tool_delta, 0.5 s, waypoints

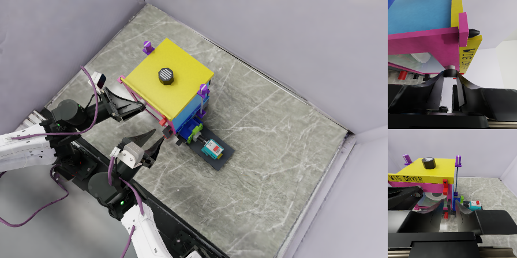R -114 620 137, 58 -2 81, 81 -2 -58, 33. L -176 632 240, 87 4 48, 10 -99 -10, 34. Camera 883, 0 97 25, 100 0 0

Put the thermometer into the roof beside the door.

R500500500500500500501 L510511502497506499486
